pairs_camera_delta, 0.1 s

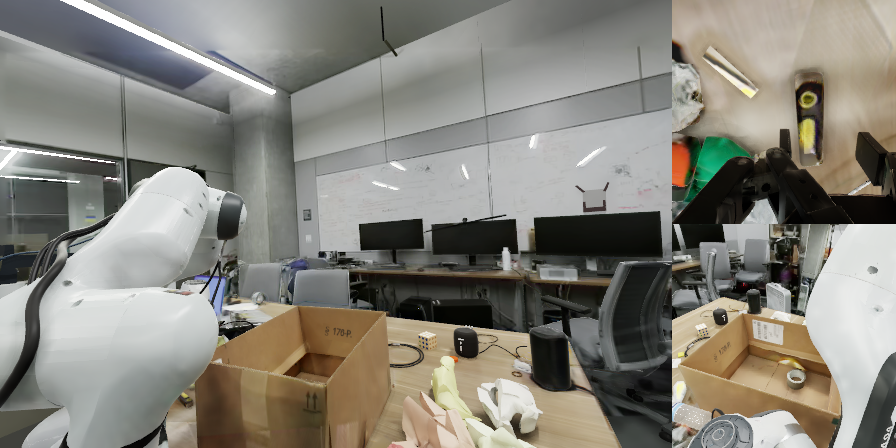R -494 519 909, -14 98 14, -69 0 -72, 50. Camera 538, -6 -100 3

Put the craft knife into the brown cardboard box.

position x=-5 y=+12 z=+10 rotation rx=+0.4 ry=-1.6 rz=-0.6 grip=+1
